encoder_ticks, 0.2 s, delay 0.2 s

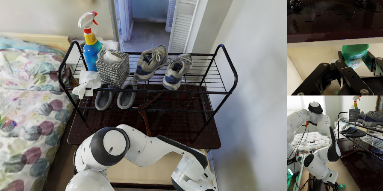R joints -135 -65 117 -152 129 114 -121, 343 -224 -89, 42 3 -91, -6 100 1, 39. Camera 133 13 903, 60 5 -80, 11 -99 1
511,1309,3381,319,3518,3347,671,39

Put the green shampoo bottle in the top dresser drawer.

489,1299,3390,340,3527,3339,657,0
